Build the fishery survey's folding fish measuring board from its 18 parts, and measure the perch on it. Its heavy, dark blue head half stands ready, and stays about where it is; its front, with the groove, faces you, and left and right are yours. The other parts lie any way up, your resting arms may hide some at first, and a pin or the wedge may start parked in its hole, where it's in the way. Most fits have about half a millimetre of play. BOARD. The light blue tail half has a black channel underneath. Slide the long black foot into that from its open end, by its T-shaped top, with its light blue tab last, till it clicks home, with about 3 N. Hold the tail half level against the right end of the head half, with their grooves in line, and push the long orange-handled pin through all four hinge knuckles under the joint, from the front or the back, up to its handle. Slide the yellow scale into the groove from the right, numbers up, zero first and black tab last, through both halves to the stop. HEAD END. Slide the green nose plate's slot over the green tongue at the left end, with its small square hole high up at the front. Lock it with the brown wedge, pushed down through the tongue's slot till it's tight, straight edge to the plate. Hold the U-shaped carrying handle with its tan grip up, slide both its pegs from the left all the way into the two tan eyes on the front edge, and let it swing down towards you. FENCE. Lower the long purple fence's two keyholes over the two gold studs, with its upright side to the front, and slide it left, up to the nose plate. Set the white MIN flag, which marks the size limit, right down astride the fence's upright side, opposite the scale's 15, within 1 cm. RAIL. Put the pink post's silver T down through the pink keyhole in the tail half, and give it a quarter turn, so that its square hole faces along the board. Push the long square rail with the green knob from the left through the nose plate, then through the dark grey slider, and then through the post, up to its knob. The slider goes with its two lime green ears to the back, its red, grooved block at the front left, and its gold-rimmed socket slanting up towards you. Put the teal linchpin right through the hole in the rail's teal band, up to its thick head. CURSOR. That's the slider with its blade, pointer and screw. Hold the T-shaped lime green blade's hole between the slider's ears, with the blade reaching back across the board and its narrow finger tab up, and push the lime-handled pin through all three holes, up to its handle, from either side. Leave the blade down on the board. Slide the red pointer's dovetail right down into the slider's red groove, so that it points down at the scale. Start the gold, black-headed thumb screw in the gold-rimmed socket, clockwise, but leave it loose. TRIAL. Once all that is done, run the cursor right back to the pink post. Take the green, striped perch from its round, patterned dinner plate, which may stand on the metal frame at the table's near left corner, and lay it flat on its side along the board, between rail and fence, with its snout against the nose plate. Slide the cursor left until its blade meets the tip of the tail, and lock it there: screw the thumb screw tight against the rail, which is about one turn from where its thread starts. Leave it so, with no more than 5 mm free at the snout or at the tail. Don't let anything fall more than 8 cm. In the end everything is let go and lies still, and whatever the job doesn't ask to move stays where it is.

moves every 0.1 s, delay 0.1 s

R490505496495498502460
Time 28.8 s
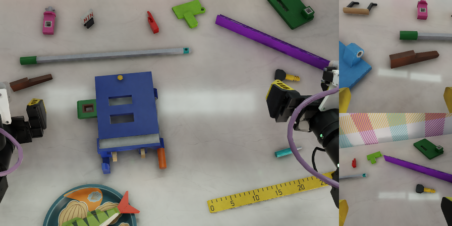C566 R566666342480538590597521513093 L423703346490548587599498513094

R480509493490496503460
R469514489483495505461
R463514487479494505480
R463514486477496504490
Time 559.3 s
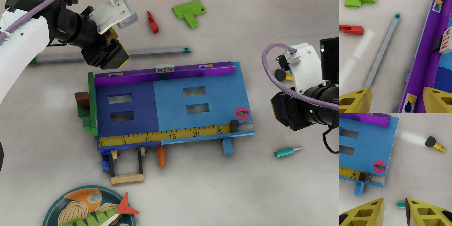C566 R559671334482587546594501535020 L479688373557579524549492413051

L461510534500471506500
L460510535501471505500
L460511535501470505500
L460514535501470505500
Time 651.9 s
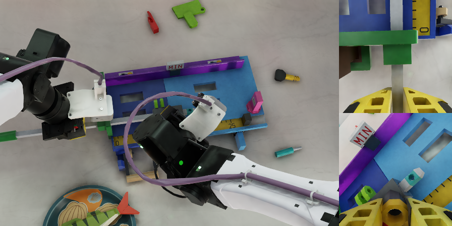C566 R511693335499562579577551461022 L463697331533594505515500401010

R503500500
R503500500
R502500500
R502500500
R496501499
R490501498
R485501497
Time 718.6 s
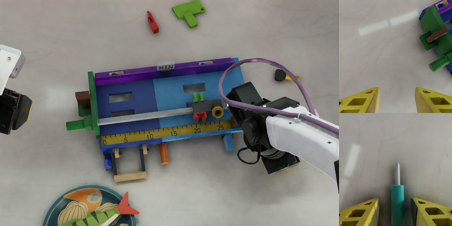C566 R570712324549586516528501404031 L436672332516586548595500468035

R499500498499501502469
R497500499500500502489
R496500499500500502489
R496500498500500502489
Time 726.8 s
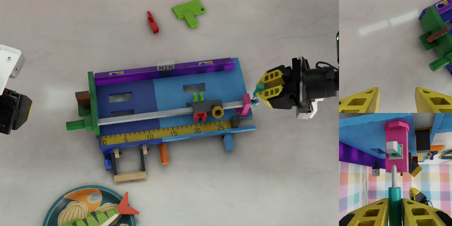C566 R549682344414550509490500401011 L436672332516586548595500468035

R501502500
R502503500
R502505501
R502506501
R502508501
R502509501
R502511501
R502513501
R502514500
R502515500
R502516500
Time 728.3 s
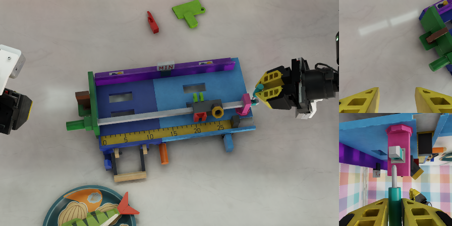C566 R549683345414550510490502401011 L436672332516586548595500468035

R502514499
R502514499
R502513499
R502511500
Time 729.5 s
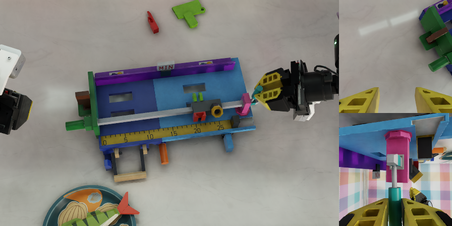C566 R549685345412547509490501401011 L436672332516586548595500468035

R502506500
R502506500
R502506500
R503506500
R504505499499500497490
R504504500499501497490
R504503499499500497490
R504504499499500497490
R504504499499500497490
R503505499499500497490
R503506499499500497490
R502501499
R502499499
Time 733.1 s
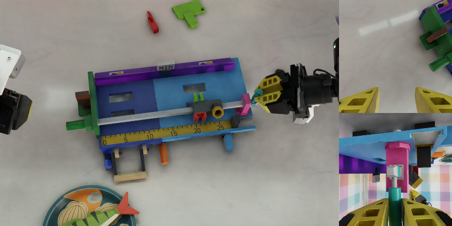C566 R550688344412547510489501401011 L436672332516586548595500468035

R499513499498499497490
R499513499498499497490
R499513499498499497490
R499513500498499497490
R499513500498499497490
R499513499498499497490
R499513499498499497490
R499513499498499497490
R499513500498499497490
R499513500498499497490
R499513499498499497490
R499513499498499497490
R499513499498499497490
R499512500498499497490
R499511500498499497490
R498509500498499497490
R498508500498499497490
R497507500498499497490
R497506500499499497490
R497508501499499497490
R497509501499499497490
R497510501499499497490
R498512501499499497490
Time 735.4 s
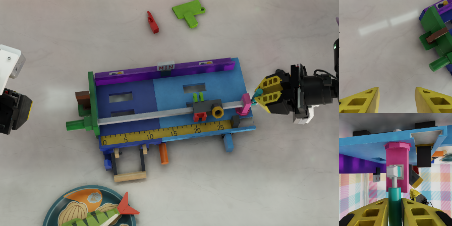C566 R550688344412547510489500401011 L436672332516586548595500468035

R498512501499499497490
R498512501499499496490
R498512501499499496490
R498512501499499496490
R498512501499499497490
R498512501499499496490
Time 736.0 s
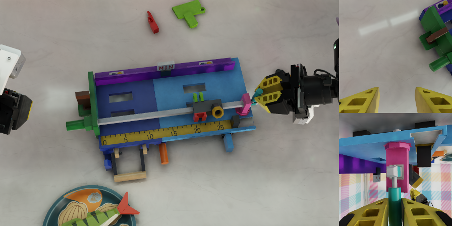C566 R550688344412547510489500401011 L436672332516586548595500468035

R498512501499499496490
R498512501499499496490
R498512501500499496490
R498512500500499496490
R498512501500499496490
R498512501499499496490
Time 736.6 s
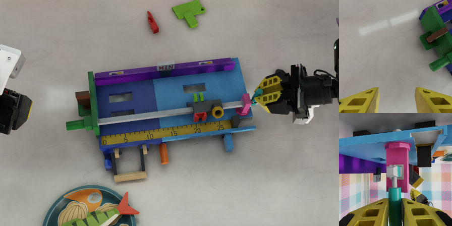C566 R550688344412547511488500401011 L436672332516586548595500468035

R498512501499498497490
R498512501499498497490
R499509501499499496490
R500507501499499496490
R501504501499499496490
R501502501499499496490
R500502501500499496490
R499502501500498496490
R499502501500498496490
R499502501500498496490
R499502501499498496490
R499502501500498496490
R500502501500499497490
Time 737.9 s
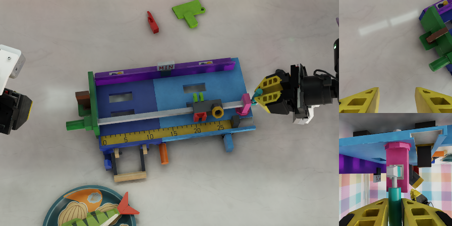C566 R550688344413548510488500401011 L436672332516586548595500468035

R500502501
hold
R501502501
R501502501
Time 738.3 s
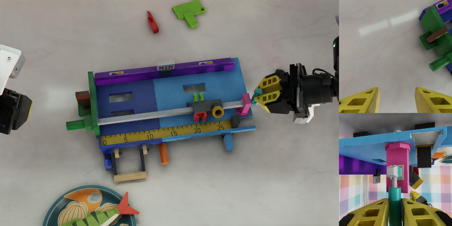C566 R550688344414549510489500401011 L436672332516586548595500468035

hold
R500498501
R500497502500500502514
R500497502500500502508
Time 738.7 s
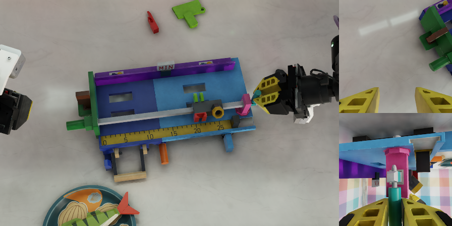C566 R550689344415552509490501400012 L436672332516586548595500468035

R500496501500501503505
R497492500500501505500
R496490500500500505500
R495491499500500505500
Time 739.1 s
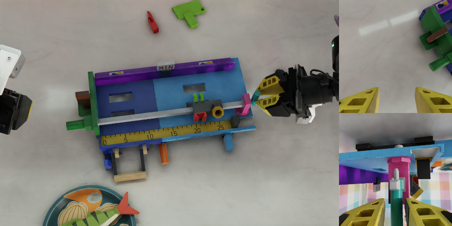C566 R551691345416554509490500401019 L436672332516586548595500468035

R495491499500500505500
R496492499500500504500
R497494499500500503500
R498495499
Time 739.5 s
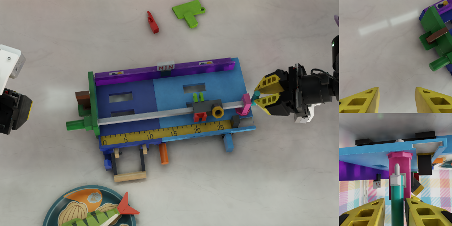C566 R550690345415551509490501401019 L436672332516586548595500468035

R499497498
R499498498
R499498499
hold
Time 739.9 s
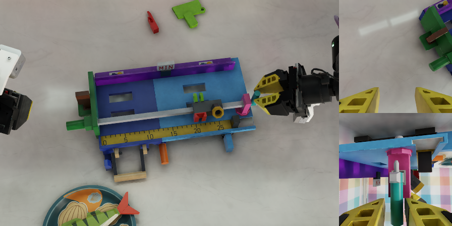C566 R550689345414550509490500401019 L436672332516586548595500468035

hold
hold
R500499500500500500511
R500499500500500500511
R500499500500500499506
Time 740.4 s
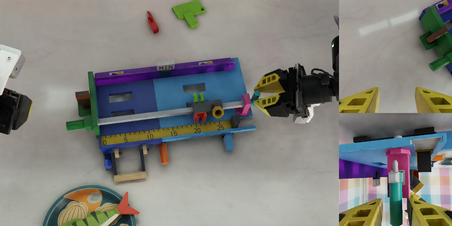C566 R550689345414550509490500401026 L436672332516586548595500468035

hold
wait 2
R508493499
R515487497
R524479496
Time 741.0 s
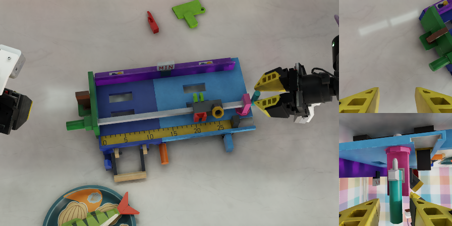C566 R550688345414550509490499401029 L436672332516586548595500468035

R531476493
R532488496498498492500
R530502499495496484500
R528516503492495478500
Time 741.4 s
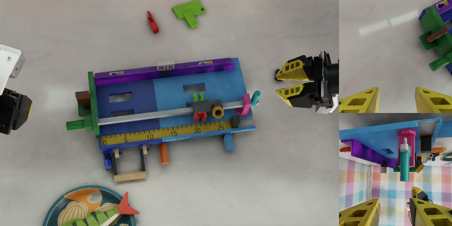C566 R559678347416552513488505401029 L436672332516586548595500468035

R530527504489495474500
R532535504488496473500
R533536504488497471500
R535534506489498471500
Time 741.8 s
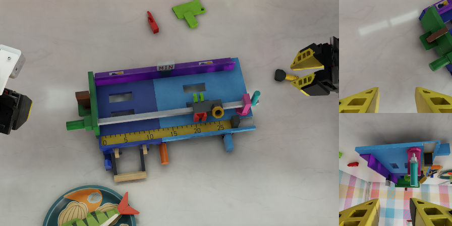C566 R567678351429570510492507401029 L436672332516586548595500468035

R537533507489499470500
R538533508490501470500
R537534508490501469500
R537533509490502469500
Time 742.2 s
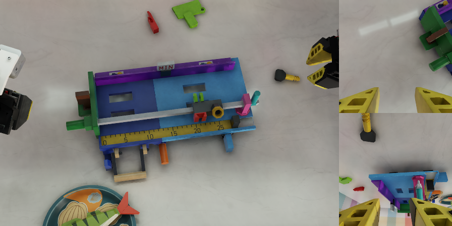C566 R577681356450586509494507400029 L436672332516586548595500468035

R537532511491503468500
R539532511492504468500
R541531512493504467500
R543530515495505467500
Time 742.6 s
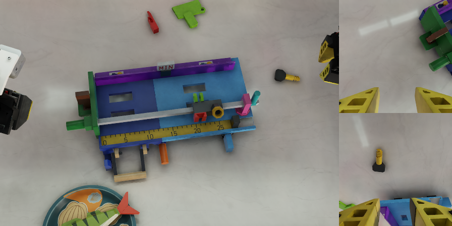C566 R586685359473596507493505400029 L436672332516586548595500468035

R544529519497505466500
R544528522499506466500
R544526525501506466500
R545524526502507466500
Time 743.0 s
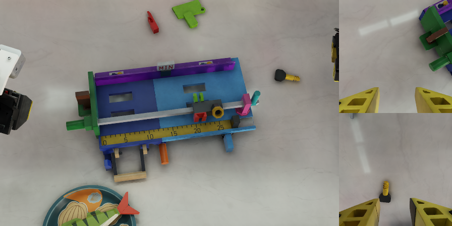C566 R595689362499600505491505401029 L436672332516586548595500468035

R544522526503507466500
R536519523503506473500
R533518522503506475500
R530517520503505477500
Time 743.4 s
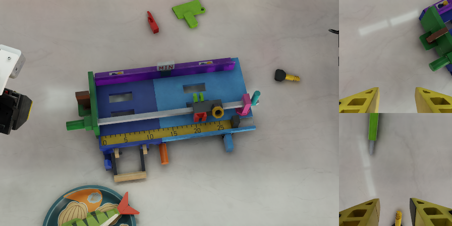C566 R603691366522597507488510401029 L436672332516586548595500468035

R529517519503505477500
R526516518503504479500
R520516514502504483500
R518518512501503485500
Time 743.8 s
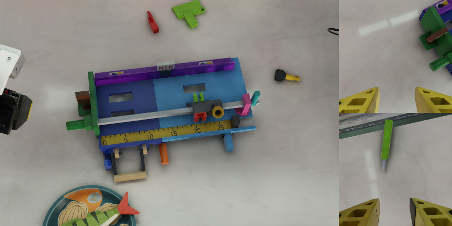C566 R608691370535593510486515402029 L436672332516586548595500468035

R517520511500503485500
R517522511499503485500
R517523510499504484500
R517522510499504485500
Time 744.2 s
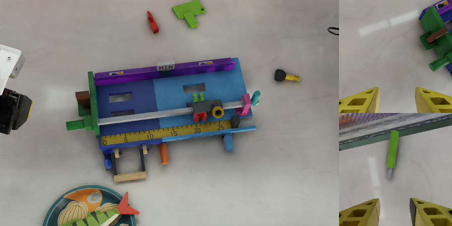C566 R611692371541591510485518403029 L436672332516586548595500468035

R515518509500503487500
R513517508500503489500
R511516507500502490500
R510517505499502491500
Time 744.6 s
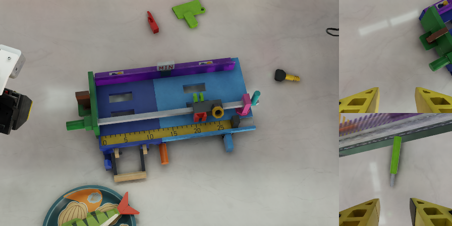C566 R613693372545589510485519403029 L436672332516586548595500468035

R509517505499502491500
R509518504498502491500
R507516503498501492500
R505511502498501494500
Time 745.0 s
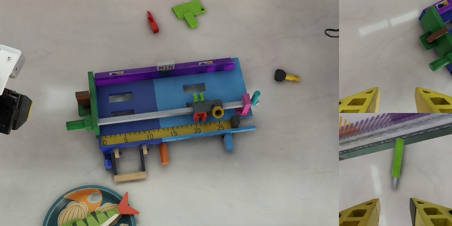C566 R614695373548587510485519403029 L436672332516586548595500468035

R504502501500501496500
R504497501501501497500
R503496501
R501497500
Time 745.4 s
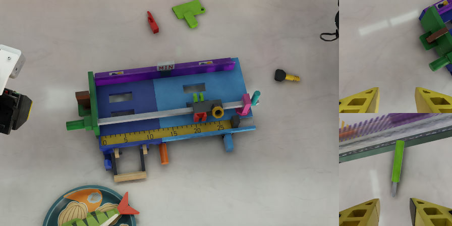C566 R615698374552585509485519403029 L436672332516586548595500468035

R500498499
R499498499
R499498500
hold
R499498500
R499498500
R499498500
R499498500
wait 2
R503503501498503501500
R507507501496506501500
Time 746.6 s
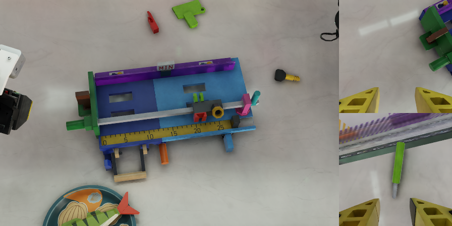C566 R615697374553584509485520403029 L436672332516586548595500468035

R509510501494508501500
R509518494491509502500
R507518487490507502500
R507516484490507501500
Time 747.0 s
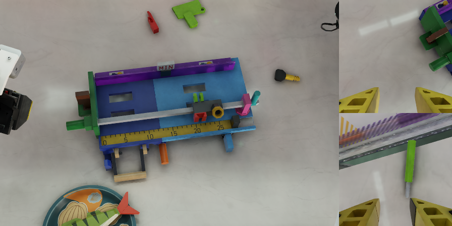C566 R616698378553585507479521404029 L436672332516586548595500468035

R508513485491507501500
R510514489492507500500
R511516488491508500500
R511516485490507500500
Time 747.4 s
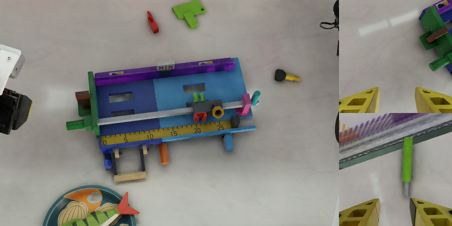C566 R616700379552585503475519405029 L436672332516586548595500468035

R510512483491505500500
R509509481491503499500
R509507483492503499500
R509506485493502499500
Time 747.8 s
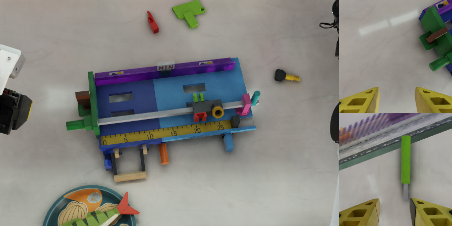C566 R616702378552586499472516406029 L436672332516586548595500468035

R509505486494502499500
R508505489495502499500
R505504491496501500500
R502503495497500500500
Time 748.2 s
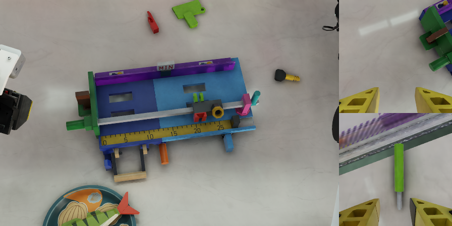C566 R618702376552585495470513406029 L436672332516586548595500468035

R499503498
R499503500
R499503500
R499503501
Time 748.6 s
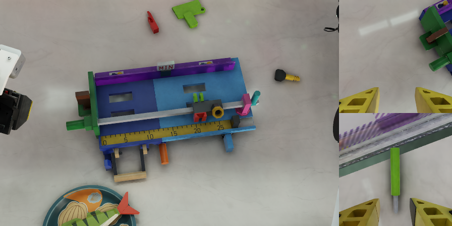C566 R619702375552585493470511405029 L436672332516586548595500468035

R499502502
R499502502
R499501502
R499498502
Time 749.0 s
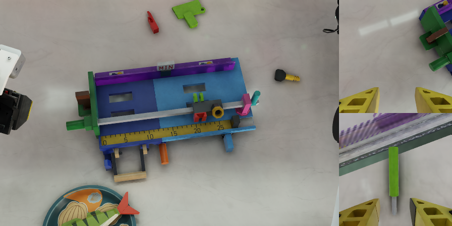C566 R619704374552585492470510405029 L436672332516586548595500468035

R499496502
R499496502
R502501502
R506506502
R508510502500500500500
R510514502
R509512502
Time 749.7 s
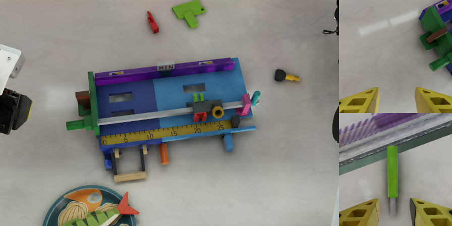C566 R619705374552585492470509405029 L436672332516586548595500468035

R510514503
R509515502
R508514503
R508511503
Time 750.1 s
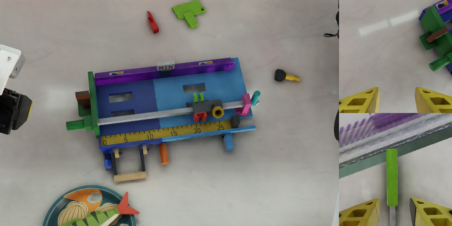C566 R621708374552585491469508405029 L436672332516586548595500468035

R508510504
R508510503
R508510503
R507507503
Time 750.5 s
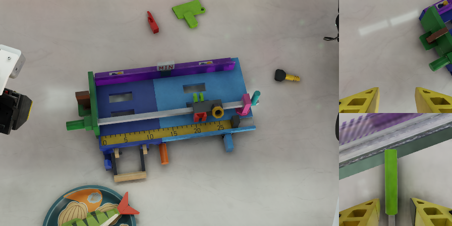C566 R622711373552585490469508405029 L436672332516586548595500468035

R506504504
R505503503
R504501503
R504501503
